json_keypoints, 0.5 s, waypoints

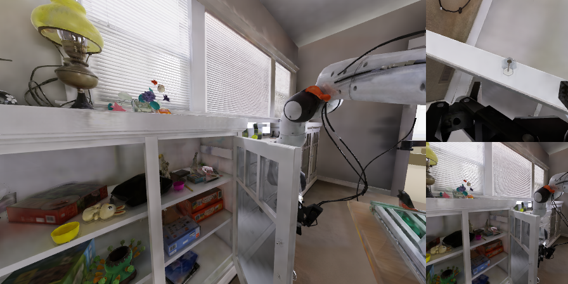R 299 -123 -499, -12 93 -35, -31 30 90, 88. Camera 266 453 -51, 59 -80 -11, -81 -59 -1
{"arm": {"points": [313.0, -234.5, -457.4, 315.7, -139.0, -547.7, 282.1, -106.9, -450.6]}}

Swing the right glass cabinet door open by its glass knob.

{"arm": {"points": [312.5, -236.8, -455.6, 315.3, -141.6, -546.3, 281.7, -109.1, -449.3]}}
